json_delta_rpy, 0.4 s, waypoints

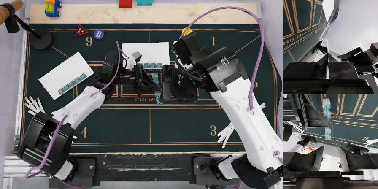R 271 -83 227, -2 28 -96, -5 -96 -28, 57. L 318 -45 143, -3 -96 -29, 42 -28 86, 4. Camera 209 17 813, 12 -1 -99, -1 -100 1

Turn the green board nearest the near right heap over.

{"right": {"position": {"x": 7.9, "y": 18.6, "z": -2.9}, "rotation": {"roll": -0.2, "pitch": -1.2, "yaw": 0.1}}, "left": {"position": {"x": -2.3, "y": 7.0, "z": -8.5}, "rotation": {"roll": 0.7, "pitch": 15.3, "yaw": 4.1}, "grip": 0.00}}
